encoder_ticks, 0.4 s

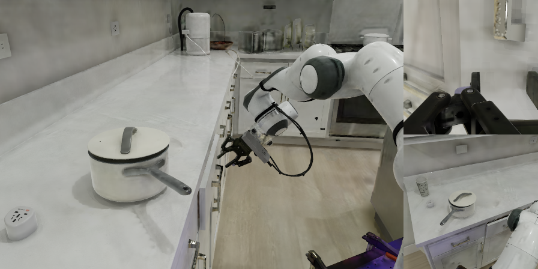R joints -6 59 -2 -77 71 135 -28, 793 24 -150, 39 62 -68, 38 56 73, 45. Camera -272 630 449, 84 -40 -37, -43 -90 0
1983,2722,2027,1174,2856,3587,1730,45

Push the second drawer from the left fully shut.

2005,2788,2024,1288,2837,3591,1786,45
